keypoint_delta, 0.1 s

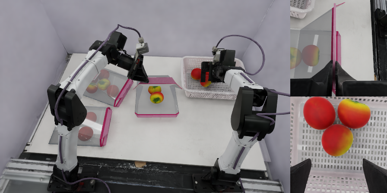R 331 728 619, 2 72 70, 100 -1 -2, 87. L -7 596 507, 90 42 -15, -1 -33 -94, 3. Camera 838, -2 82 57, 100 3 0

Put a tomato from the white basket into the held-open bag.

R500504503503500500494500500 L500500500500501504500498496
